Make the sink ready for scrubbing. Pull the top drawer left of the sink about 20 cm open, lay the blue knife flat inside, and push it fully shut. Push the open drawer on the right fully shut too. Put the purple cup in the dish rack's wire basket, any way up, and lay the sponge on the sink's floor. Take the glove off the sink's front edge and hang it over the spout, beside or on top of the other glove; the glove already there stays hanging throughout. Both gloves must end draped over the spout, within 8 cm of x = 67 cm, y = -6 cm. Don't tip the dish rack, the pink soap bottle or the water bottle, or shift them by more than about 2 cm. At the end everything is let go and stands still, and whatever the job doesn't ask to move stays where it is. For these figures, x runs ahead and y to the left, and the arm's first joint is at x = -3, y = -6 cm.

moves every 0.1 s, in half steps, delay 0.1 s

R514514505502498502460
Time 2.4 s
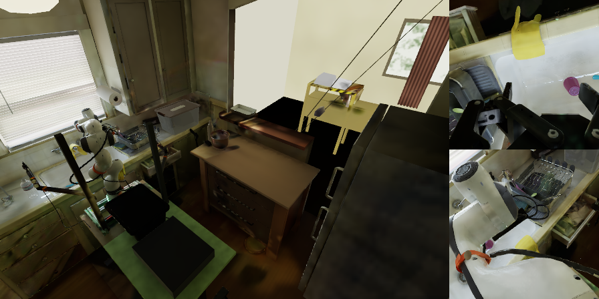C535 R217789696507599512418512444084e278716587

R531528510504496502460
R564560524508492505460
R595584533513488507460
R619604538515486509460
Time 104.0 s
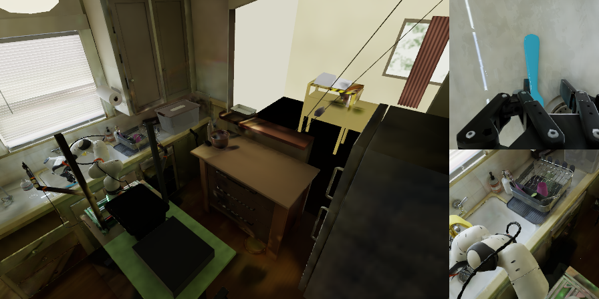C535 R119898681527593524559503420041e207780665

R500506504
R502506502
R502504500
hold
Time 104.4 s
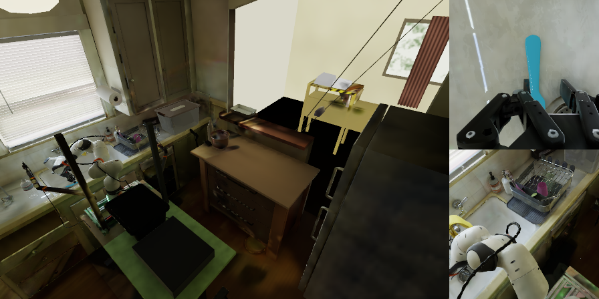C535 R119899682528593524559503419041e207781664

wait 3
R500502506
R501506510
R501508512500498500500
R501512514
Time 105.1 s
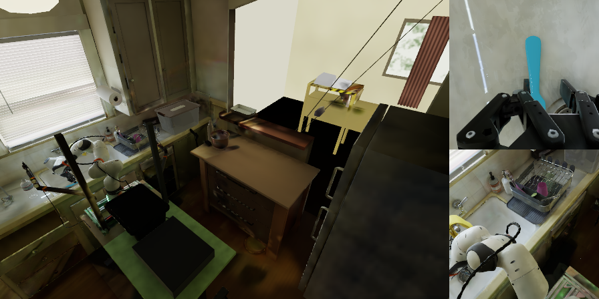C535 R119899683528593524559503420041e207781664

R501514514
R501514514
R499516514
R497518514500496504500
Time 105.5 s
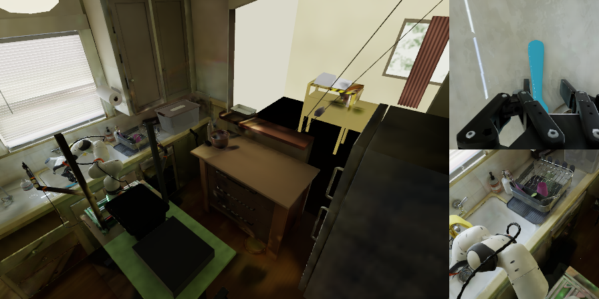C535 R120901685529593524559502420041e207782665

R497518514
R495520512500496504500
R493522513500496506500
R491520511500496506500
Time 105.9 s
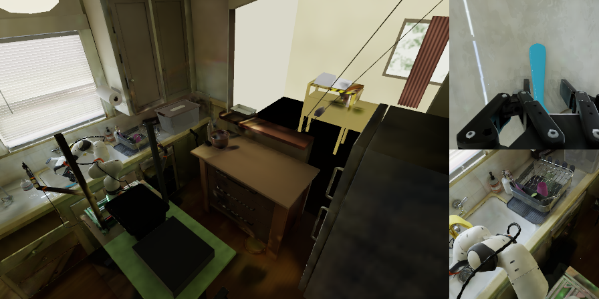C535 R121902686530592524560501420041e207783665

R489520509500496506500
R489518509500496506500
R486516507502496506500
R486516507502496506500
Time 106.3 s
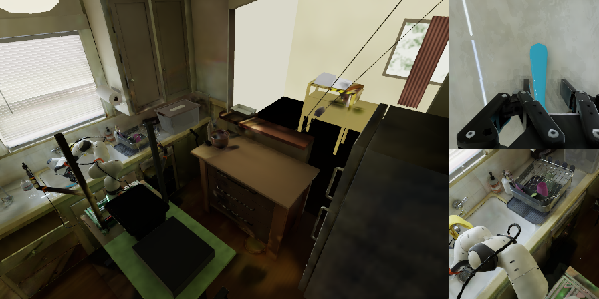C535 R121904686530593523560501420041e207784665

R486516507502496506500
R486516507502496506500
R486514507502496506500
R486514507502496506500
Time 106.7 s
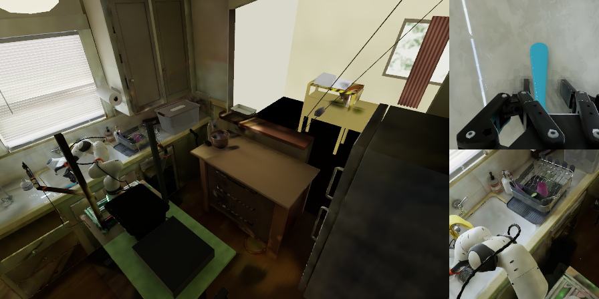C535 R121905686530593523560500420041e206785665

R486514507502496506500
R486514507503496508500
R486514507503496508500
R488514507502498506500
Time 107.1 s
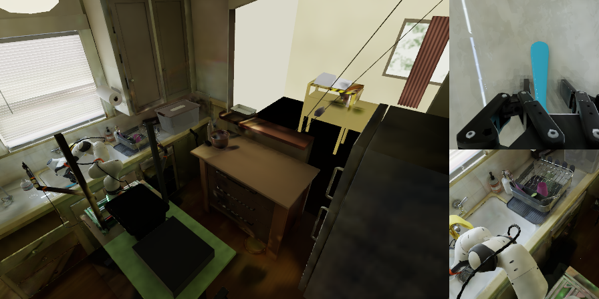C535 R121906686529593523560501420041e206785665

R488512507502498506500
R488510507502498506500
R488510507502498506500
R490510507502496506500
R490510507502496506500
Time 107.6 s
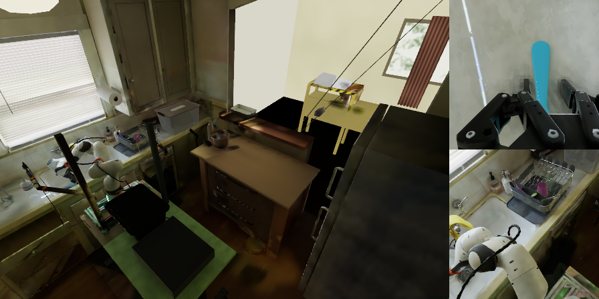C535 R121906686529593523560501420041e206786665

R500500500500500500500
R500500500500500500500
hold
hold
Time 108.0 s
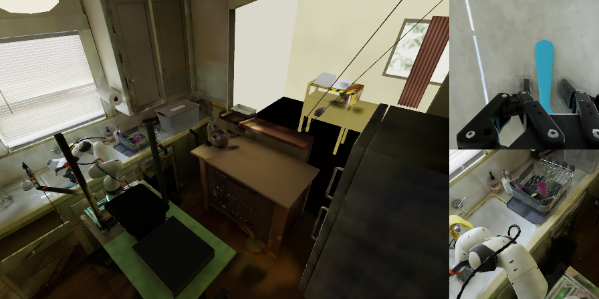C535 R120906687528593524561502421041e206786665

R502500500500500500460
R502500500500500500460
R502500498500500500462
R504502494498500498472
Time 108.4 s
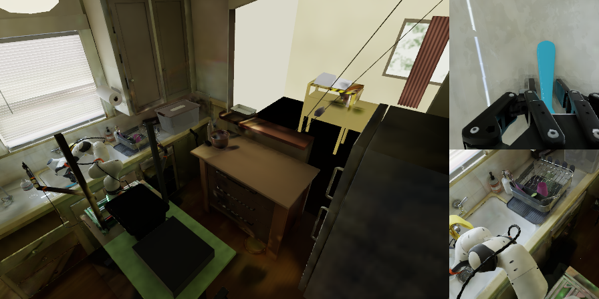C535 R120906688528593525561503421019e206786665

R505504492498500498481
R505504492498500498484
R505504492498500498484
R505504492498500498484
R505504492
R505504492
R505504492
R505504492
R505504492
R505504492
R505504492
R505504492
R505504492
R505504492
R505504492
R505504492
R510490477
R515476463498500502490
R527444430500498506490
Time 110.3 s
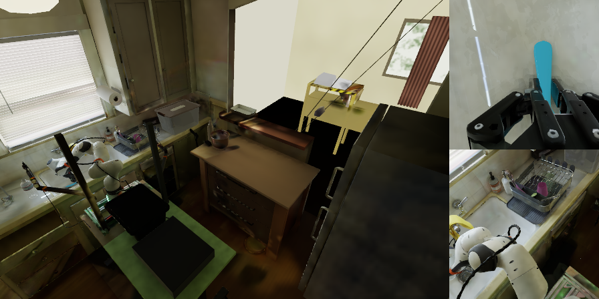C535 R120906687528593525562502421016e207784665

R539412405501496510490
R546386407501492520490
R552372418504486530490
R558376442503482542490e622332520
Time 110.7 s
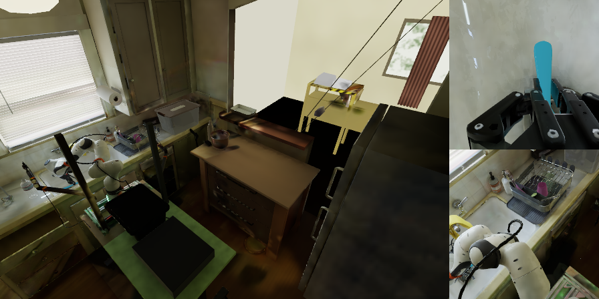C535 R120897671520596522564504423009e213775667

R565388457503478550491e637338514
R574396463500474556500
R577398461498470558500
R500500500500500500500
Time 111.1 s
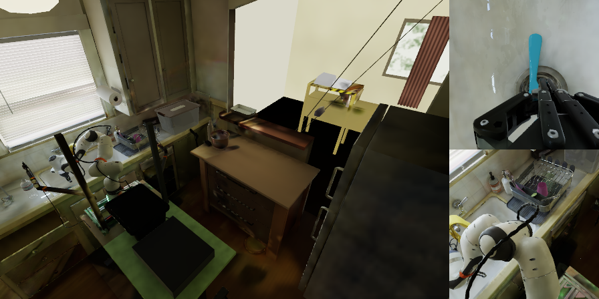C535 R122883665489597520570522432000e227761671

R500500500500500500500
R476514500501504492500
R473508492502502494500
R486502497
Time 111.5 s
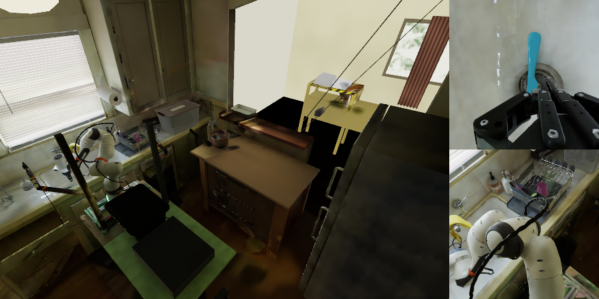C535 R123883664487597518570522432000e232758672

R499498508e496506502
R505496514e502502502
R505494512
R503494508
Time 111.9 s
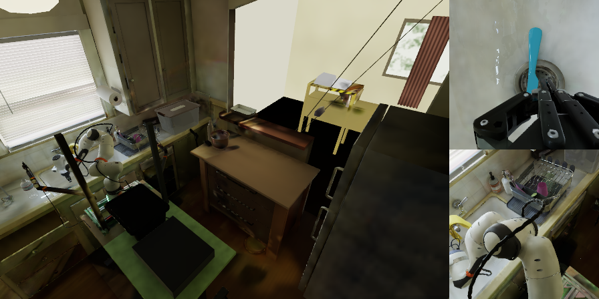C535 R122883665488597519570522432000e230759672

R502494504
R502494500
R502494498
R502496498
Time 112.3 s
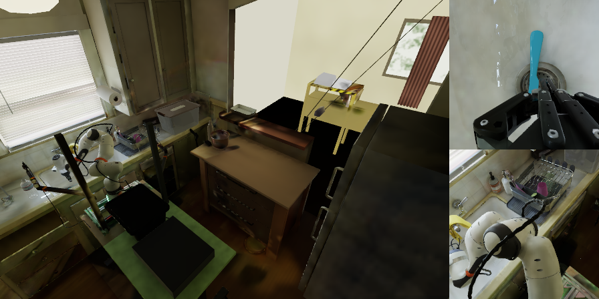C535 R122883665489597520570522432000e230759672

R502496498
R504500500
R504500498
R504500498
R504500498
R504500496
R502500498
R502500498
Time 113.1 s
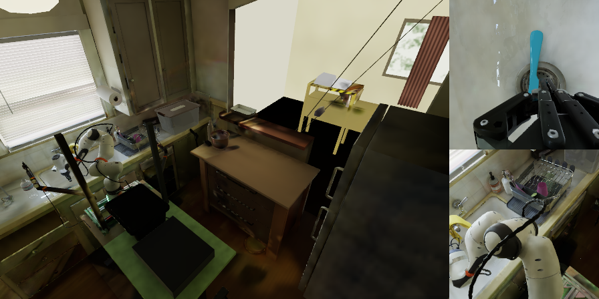C535 R122883665489597519570522432000e230759672

hold
hold
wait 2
R501516508496500498540
R501534516494502494540
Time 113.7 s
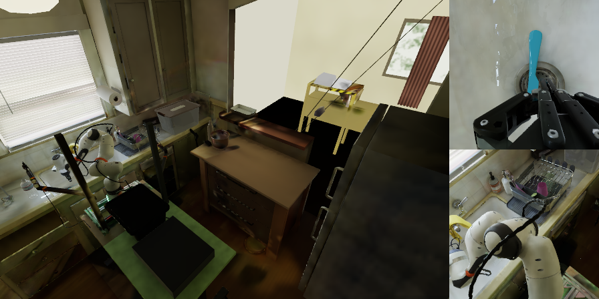C535 R123883665489598519570521432003e230760672

R502570532485506489540
R499604546479508483532
R490616553477508484523
R482620551477508486514
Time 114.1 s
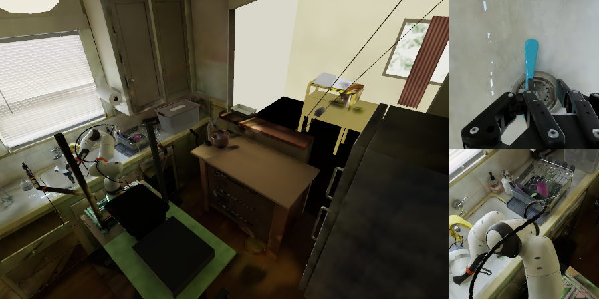C535 R126891670496599512569511428038e230765675

R476604534483506489506
R473586520491504493500e454572497
R477558510e459544491
R478534506
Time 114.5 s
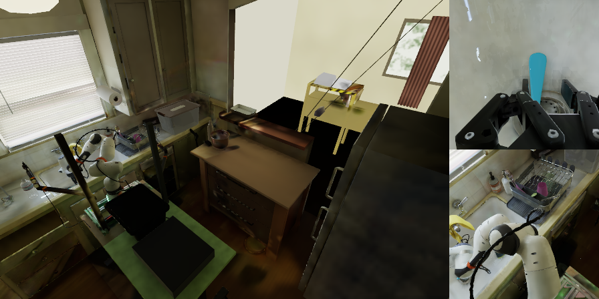C535 R125903674500600504567502426044e227776677

R480516507
R485510511
R491510511
R493510511
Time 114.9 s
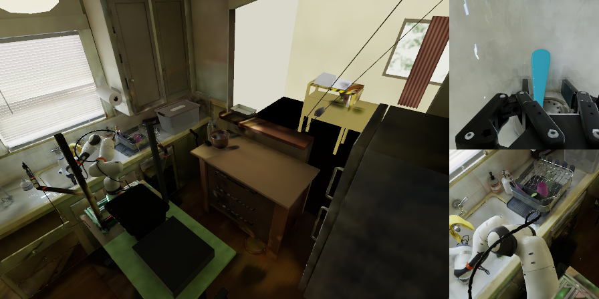C535 R123904674500600504567503426044e225778676

R492510507
R494508504
R496504502
hold
